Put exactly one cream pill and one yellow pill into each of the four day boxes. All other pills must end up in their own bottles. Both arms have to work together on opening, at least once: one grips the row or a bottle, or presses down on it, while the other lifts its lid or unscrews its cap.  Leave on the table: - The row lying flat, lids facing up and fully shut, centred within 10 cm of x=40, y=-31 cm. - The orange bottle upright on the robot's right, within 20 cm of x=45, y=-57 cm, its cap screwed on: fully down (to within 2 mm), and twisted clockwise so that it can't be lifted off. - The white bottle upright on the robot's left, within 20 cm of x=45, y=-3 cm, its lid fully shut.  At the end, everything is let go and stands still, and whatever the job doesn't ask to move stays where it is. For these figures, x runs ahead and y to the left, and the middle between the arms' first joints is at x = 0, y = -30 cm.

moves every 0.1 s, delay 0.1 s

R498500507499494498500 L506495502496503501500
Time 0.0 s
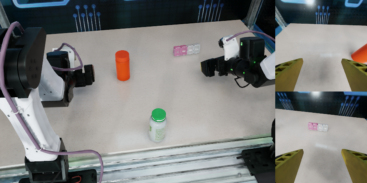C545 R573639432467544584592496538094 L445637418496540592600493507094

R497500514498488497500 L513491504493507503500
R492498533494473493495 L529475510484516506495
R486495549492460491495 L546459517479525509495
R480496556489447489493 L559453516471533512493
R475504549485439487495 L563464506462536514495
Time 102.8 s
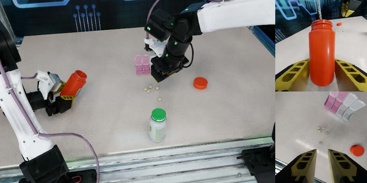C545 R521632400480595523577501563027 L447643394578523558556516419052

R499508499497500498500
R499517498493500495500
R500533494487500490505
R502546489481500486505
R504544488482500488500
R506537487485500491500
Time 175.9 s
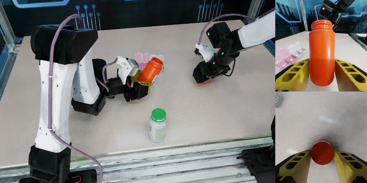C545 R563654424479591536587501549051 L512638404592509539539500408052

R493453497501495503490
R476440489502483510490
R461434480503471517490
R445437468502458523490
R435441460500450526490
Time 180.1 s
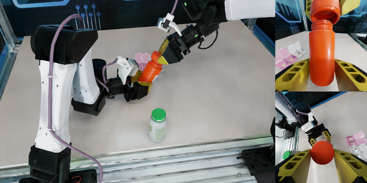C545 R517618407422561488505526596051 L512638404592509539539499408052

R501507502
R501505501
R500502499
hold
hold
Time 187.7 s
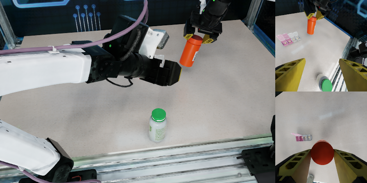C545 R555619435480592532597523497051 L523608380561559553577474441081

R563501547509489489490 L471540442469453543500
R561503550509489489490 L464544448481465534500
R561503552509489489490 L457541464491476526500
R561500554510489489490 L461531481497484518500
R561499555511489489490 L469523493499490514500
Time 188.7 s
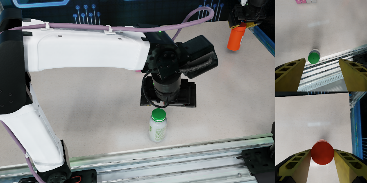C545 R603625467496590543599499512051 L522620362514588545599490488081

R502517512505496499490 L483511497499500510500
R501519508503497499490 L488508498499500508500
R501515507 L493506499500500506500
R501511507 L496504499500500503500
R501509507
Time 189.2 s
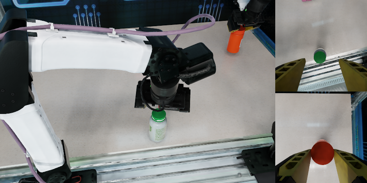C545 R603629469496589545599496515051 L518623361506589545599499489081

R501508505
R501507504 L501498500
R501507504 L502498500
R501508503 L501498500
R501507503 L501498500
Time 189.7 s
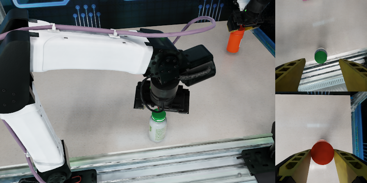C545 R603629470496588546599496516051 L517624361505589545599500489081

R501507503 L501498500
R501505502 L501498500
R501502501 L501498500
L501498500
L501498500
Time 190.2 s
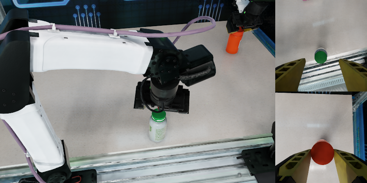C545 R603631471496588547598496517051 L517624361505589545599500489081

L501498500
L501498500
L501498500
L501498500
L501498500
L501498500
L501498500
L501498500
L501498500
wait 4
R500499500500500501529 L501500501500504500500
R500499500500501500529 L501501501500508500500
R500494500500501500519 L500502501500519500500
R500488500 L498506500499528501500
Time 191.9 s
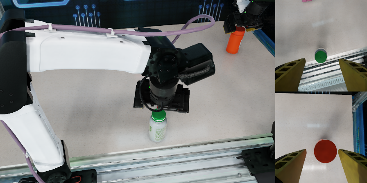C545 R604631471495588547599496517078 L517623361507589545599500486081

R500474499 L500512500499531501500
R500460500 L504515502499530500500
R496456497 L508520501499523499500
R490462491 L510522501499517498500
R472479475497500500500 L511520501499511497500
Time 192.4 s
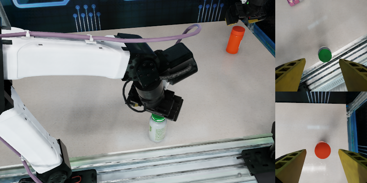C545 R604622472495587549599496517079 L514626359516590541591503459081

R456482465 L511518502499507497500
R438479457500499500500 L510513503499505496500
R431475454503499501500 L509512503499503497500
R436479453510490506500 L507511503499503498500
R443486453516481511500 L507509502499503498500
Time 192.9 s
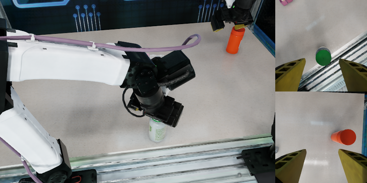C545 R584622457491590542597499523079 L515630359519589540589502454081

R447491453523468517507 L505510502499503499500
R442489458529456524507 L505510502498503499500
R435487460534447528507 L504510501498502499500
R431484460537442530500 L505509501
R431482458538440531506 L504508501
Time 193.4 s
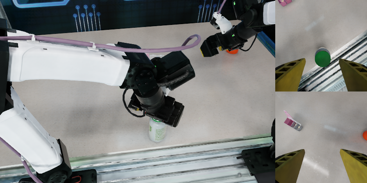C545 R566631432453577543579514560087 L516631359521589540588501453081

R434480456539441531500 L503506501
R446475465535451527500 L502505500
R457476472529461522500 L501503500
R471480484520474515500
R480486489513483510500
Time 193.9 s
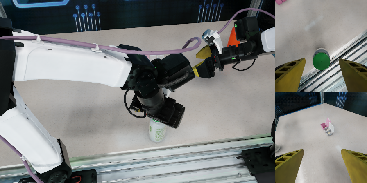C545 R549631419414545524530506595092 L517632360522590539588499452081

R486490492508489506500
R490494493505493504500
R491497493502494503500
R492498493501495502500
R493499494500496501500
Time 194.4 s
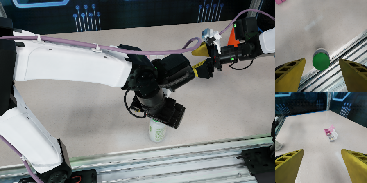C545 R546628418410538520521499598092 L517632360522590539588499452081

R496499497
R499499499
hold
hold
hold
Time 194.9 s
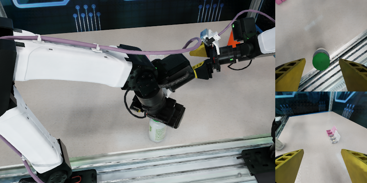C545 R544628416409537517518499598092 L517632360522590539588499452081

R495504495500499504500 L499499500500500500460
R490507490501498507500 L499499500501500500460
R480516478502495515500 L499494500500500500465
R471519470504494522500 L499489500500500500484
R473511475506495523500 L499479505501503499488
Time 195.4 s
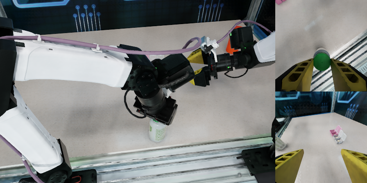C545 R541635411406532513514502599092 L517632360522590539588499452039

R477495485510497522500 L498468510502506497488
R484479497513499518500 L499467528504516491488
R491475501512500513500 L499469542506526486490
R496474505510501509500 L502475554508536481490
R499482504507502506500 L509482557511544478490
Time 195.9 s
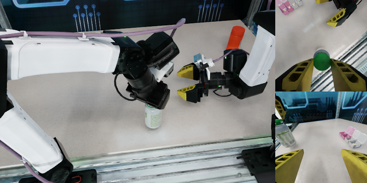C545 R534640404401515508509502600092 L513627371529588537584495445039

R500490502503502503500 L515486555512551476490
R501494501 L520486556514554475490
R501497500 L523482555515555473490
R501498501 L525470557518554470490
R500498502 L525465544518546472490
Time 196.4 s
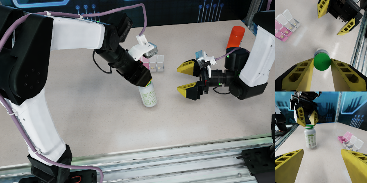C545 R534637405401511509509498600092 L508630396560577519550482415039

R500498502 L521469525515537477490
R500499502 L517477500508526484490
L514482490503518489490
R496500503 L511485488500511492490
R491500503 L509486491499508493490
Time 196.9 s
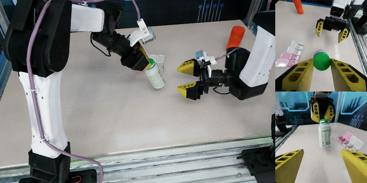C545 R533636405401510509509499600092 L511624407577563507518490402039

R481501504 L508487493499506494490
R472502507 L508488494499505494490
R466503511 L507490495499504495490
R465503514 L505494496499502497490
R473502514501504501500 L503497497
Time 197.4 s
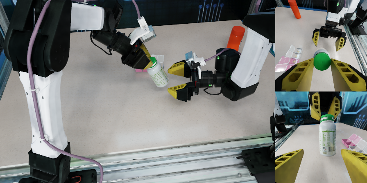C545 R524637403401511507507498600092 L513622406580559504512490401039

R480502514501504501500 L501499499
R490502512500504501500
R495500511
R497499509
R498499508
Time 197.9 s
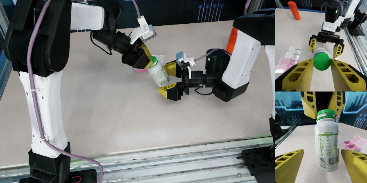C545 R518638405401511509509499600092 L513621405581558503511489401039

R497499507
R497499507
R498500506
R499500503
hold
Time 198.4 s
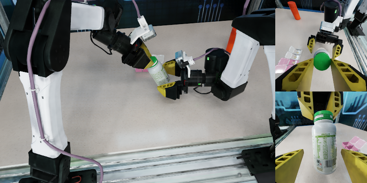C545 R518638406401510510510499600092 L513621405581558503511489401039

hold
hold
R500500500501500500460
R500500500500500500460
R500500500500500500462
